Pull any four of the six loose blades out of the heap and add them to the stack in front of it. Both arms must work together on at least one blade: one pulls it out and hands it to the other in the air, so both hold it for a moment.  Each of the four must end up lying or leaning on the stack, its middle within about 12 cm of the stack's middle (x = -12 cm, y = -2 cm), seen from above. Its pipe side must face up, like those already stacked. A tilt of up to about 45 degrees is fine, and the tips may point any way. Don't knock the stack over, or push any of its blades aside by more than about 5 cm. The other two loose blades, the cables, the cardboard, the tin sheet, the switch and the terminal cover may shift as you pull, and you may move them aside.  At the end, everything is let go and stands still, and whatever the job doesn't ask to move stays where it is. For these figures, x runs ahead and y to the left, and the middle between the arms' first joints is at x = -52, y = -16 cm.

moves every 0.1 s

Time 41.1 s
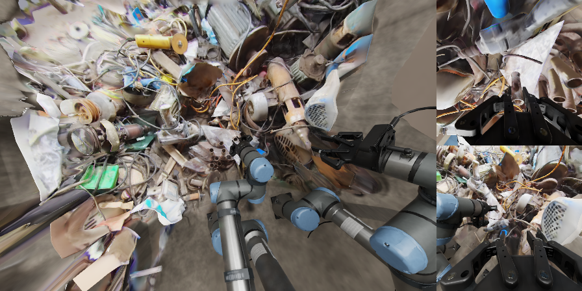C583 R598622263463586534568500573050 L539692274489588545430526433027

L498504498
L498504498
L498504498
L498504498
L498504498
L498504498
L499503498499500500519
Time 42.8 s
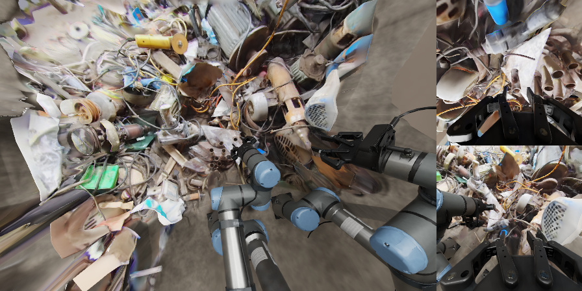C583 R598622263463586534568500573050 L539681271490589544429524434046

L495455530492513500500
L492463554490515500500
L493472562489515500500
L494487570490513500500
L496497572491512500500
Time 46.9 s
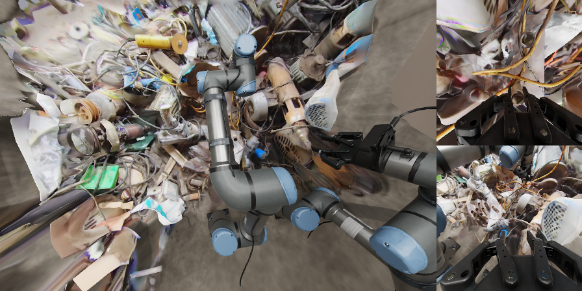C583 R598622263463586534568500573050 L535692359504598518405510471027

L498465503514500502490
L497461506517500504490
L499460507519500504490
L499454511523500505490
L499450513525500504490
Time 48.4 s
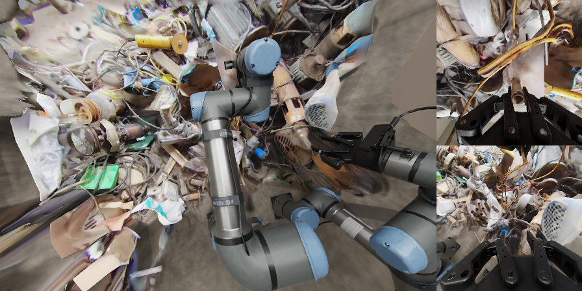C583 R598622263463586534568500573050 L530642344503585552402513485027

L487502428499512498490
L487505428499513498490
L486508429499514499490
L486509428499514499490
L486509429499514499490
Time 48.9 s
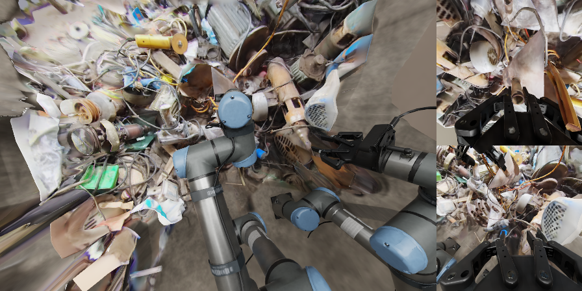C583 R598622263463586534568500573050 L526646311517586548401515506027

L486510429498514498490
L485510429498514498490
L486510429498514498490
L487513429499514498490
L490516430499514498490
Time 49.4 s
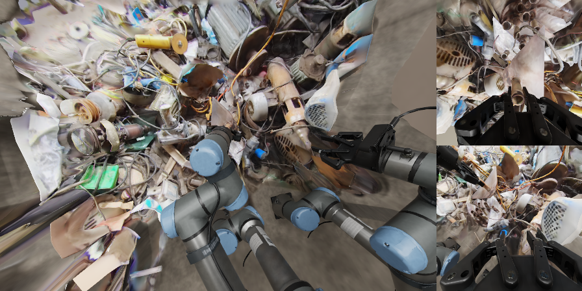C583 R598622263463586534568500573050 L521653277530587540406519528027

L493522432499513499490
L495526433499512499490
L497527442499509499490
L498524450499508499490
L500516466499505499490
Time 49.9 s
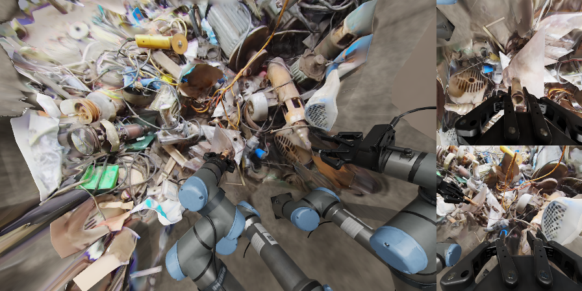C583 R598622263463586534568500573050 L520664250537587532412522543027

L499512475500504500490
L500504490
L499501496
hold
hold
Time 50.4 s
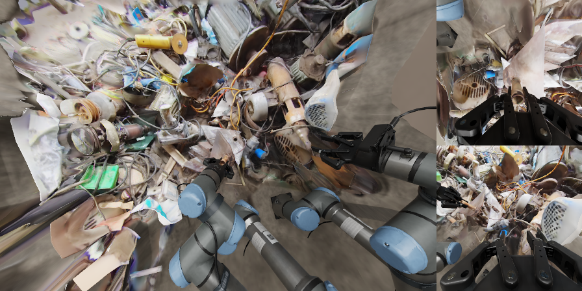C583 R598622263463586534568500573050 L520667246538587532413522545027

hold
hold
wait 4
L500508500500501500490
L499517501
L498523501500502501490
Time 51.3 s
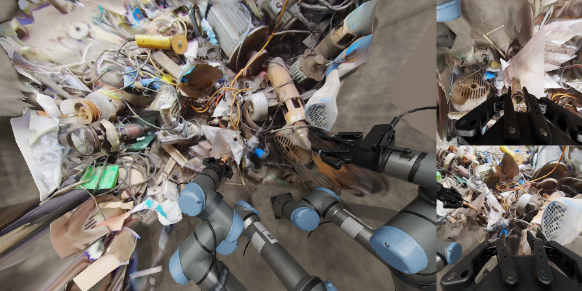C583 R598622263463586534568500573050 L520670246538587531414522546027

L498521501
L499518500
L500517500
L501516500
L501515500
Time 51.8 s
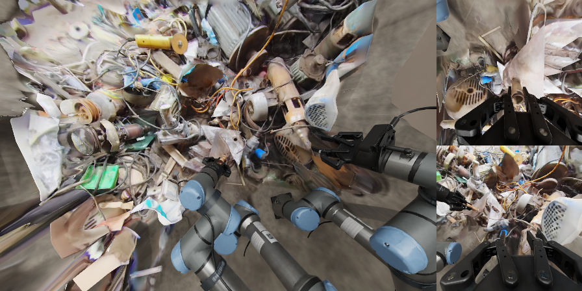C583 R598622263463586534568500573050 L519678246538587531414521546027

L501509499
L500504499
hold
hold
hold
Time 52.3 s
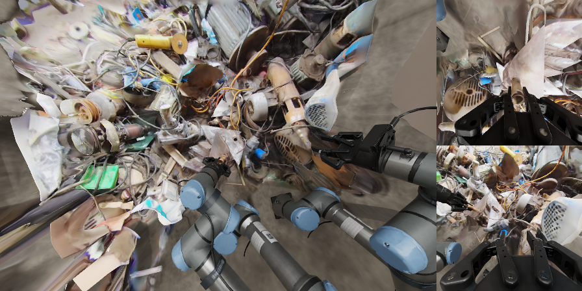C583 R598622263463586534568500573050 L519679246538587531414521546027

hold
hold
hold
hold
hold
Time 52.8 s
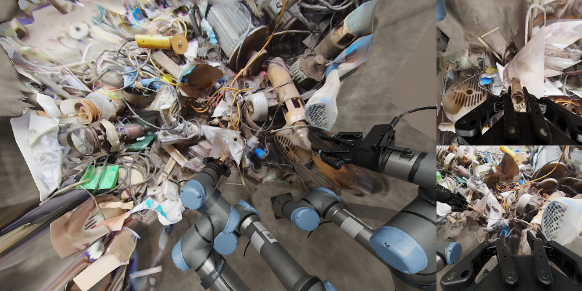C583 R598622263463586534568500573050 L519679246538587531414521546027

hold
L500500500500501500515
L500499500500501500515
L500499500500500500515
L499499500500500500510
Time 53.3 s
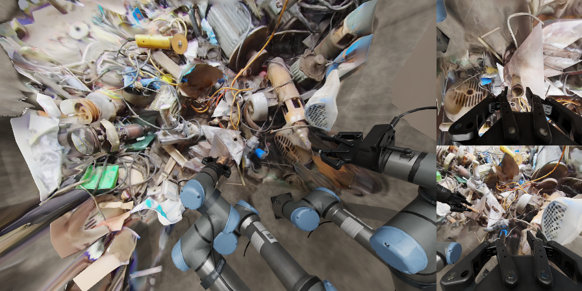C583 R598622263463586534568500573050 L519679246538587531414521547042

hold
hold
L496491497
L492482494
L487468494
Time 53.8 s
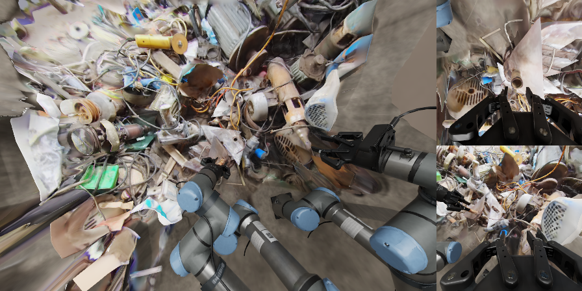C583 R598622263463586534568500573050 L517675245538587531414521547042

L486460496
L494460517497502501500
L503466536494504502500
L514480559493503503492
L517490567494500505492
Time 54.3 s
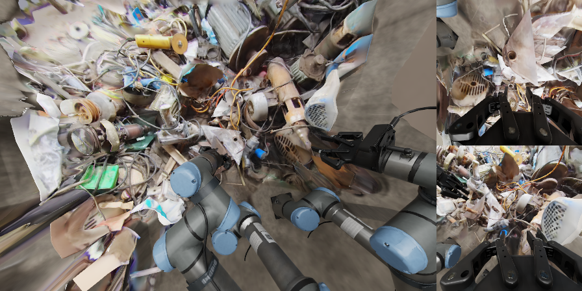C583 R598622263463586534568500573050 L517660259537590524415522548038

L521509572496494507492
L522521570497490508500
L523529567499487509500
L523529568499487509500
L522530567499487509500
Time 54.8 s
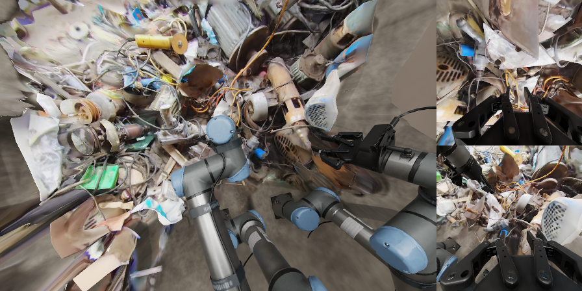C583 R598622263463586534568500573050 L526670291520595525406512532034

L522531568498488509500
L521529562499489509500
L519527556499490508500
L513526540499492505500
L509525528499495503500
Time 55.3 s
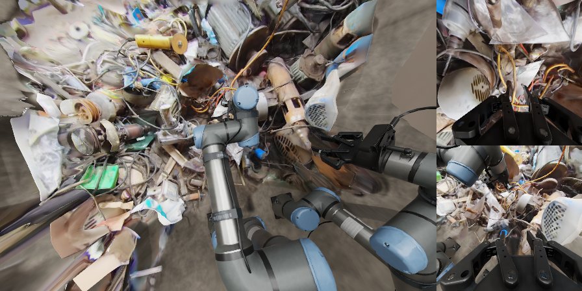C583 R598622263463586534568500573050 L533683316505597525401501516034

L505525516
L504525512
L502527509
L502528507
L501524506
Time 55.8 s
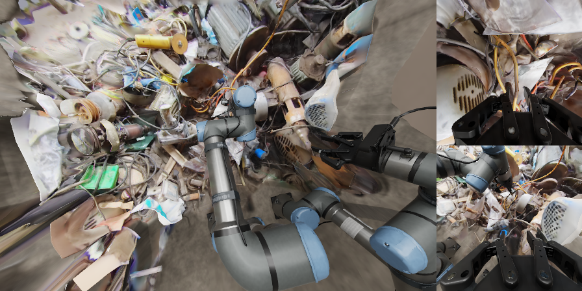C583 R598622263463586534568500573050 L534694321504597525401500515034

L501519504
L501512502
L501508501
L500504500500500500466
L500504500500500500466
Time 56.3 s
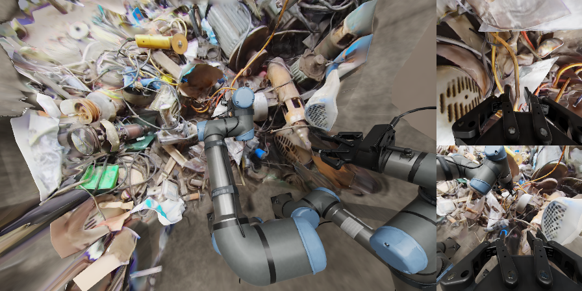C583 R598622263463586534568500573050 L534698322504597525401500515034

L500503500500500500466
L500502500500500500481
L500501500500500500491
L500501500500500500492
L504495500499500496492
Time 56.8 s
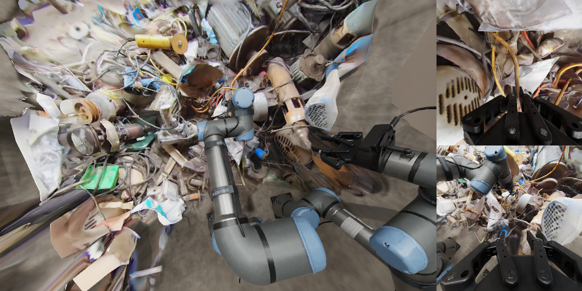C583 R598622263463586534568500573050 L534698322504597525401500515009

L507489500499500491492
L514481502498499482492
L519476504499498476492
L526484505498497472492
L529494504498498472492
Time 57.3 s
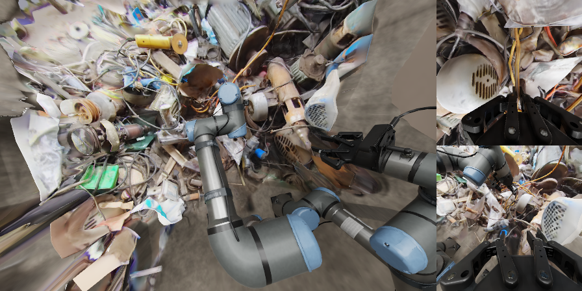C583 R598622263463586534568500573050 L543692324535591524406533512008

L523508504498498479492
L516514503499499485492
L508517501499499492492
L505515500500500494492
L502511500
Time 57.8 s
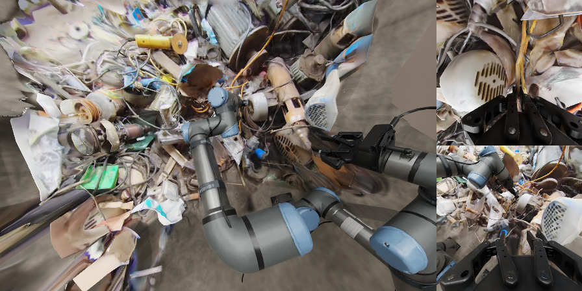C583 R598622263463586534568500573050 L549697325552582523414551511008

L501507500
L500504500500500500516
L500503500500500500516
L500502500500500500516
L500501500500500500508
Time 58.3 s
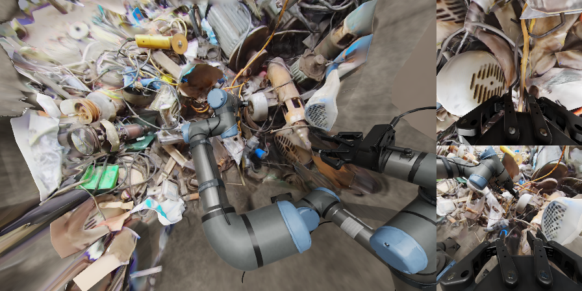C583 R598622263463586534568500573050 L549699325552582524415551511024

L496494498
L492487496
L483475496500500500515
L478467498500501500515
L479471504500511505514
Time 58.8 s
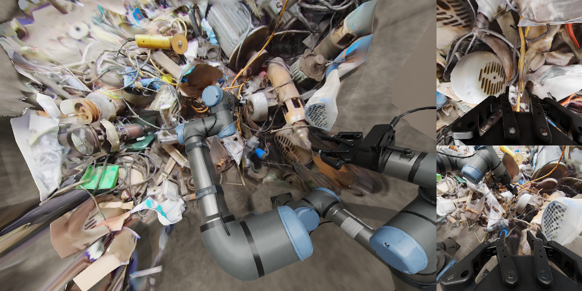C583 R598622263463586534568500573050 L543691323552582522415551512038

L483479508501521510500
L486486515501528514500
L487489516501529514500
L489491517500525513500
L491493514500522511500
